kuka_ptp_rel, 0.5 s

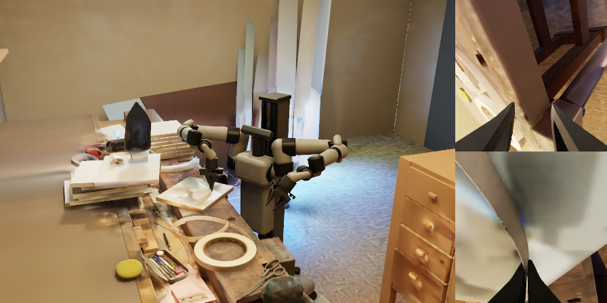R joints -93 40 -55 -105 -7 -70 -77, 385 24 98, 21 18 -96, -62 78 1, 1. L joints -100 114 -79 -118 -10 -44 -41, 350 320 102, 60 -27 -75, -49 62 -61, 34. Torso joints 323. Base. Camera 1642 1256 913, -70 -63 -34, -67 74 0

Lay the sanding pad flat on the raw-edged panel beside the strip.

R: PTP_REL {A1 -5.50, A2 0.02, A3 -1.44, A4 6.20, A5 7.35, A6 -4.25, A7 -2.05}
R: GRIP(77.0)
L: GRIP(34.7)
